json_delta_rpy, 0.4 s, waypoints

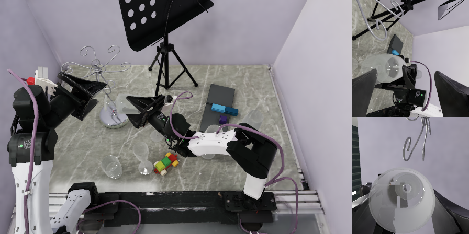R 268 141 315, 66 71 26, 0 34 -94, 68. L 240 225 412, 89 -37 -26, 4 -49 87, 89. Camera -180 5 966, 52 -3 -85, -2 -100 2

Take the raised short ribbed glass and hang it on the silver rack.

{"right": {"position": {"x": -3.0, "y": -23.1, "z": 25.4}, "rotation": {"roll": 8.7, "pitch": 4.0, "yaw": -4.0}, "grip": 0.54}, "left": {"grip": 1.00}}
